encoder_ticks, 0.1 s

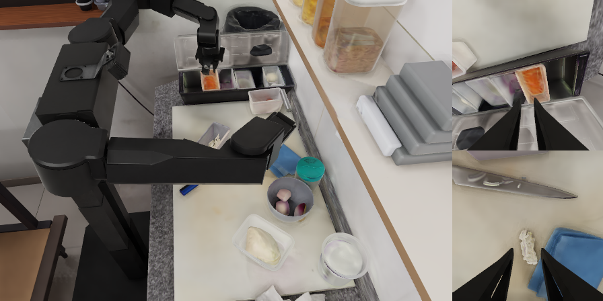R joints -80 0 108 -52 -17 68 -3, 456 38 54, -21 20 -96, 67 75 1, 40. L joints 96 -72 -108 101 47 -73 -56, 330 415 180, 4 17 -98, -96 27 0, 19. Camera 266 -625 922, 7 64 -77, 99 -12 0
1143,2047,3278,1453,1852,2827,2014,40,3141,1223,821,3195,2584,1222,1410,19

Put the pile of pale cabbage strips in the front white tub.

1148,2048,3279,1454,1853,2826,2017,41,3141,1223,821,3195,2584,1222,1410,20
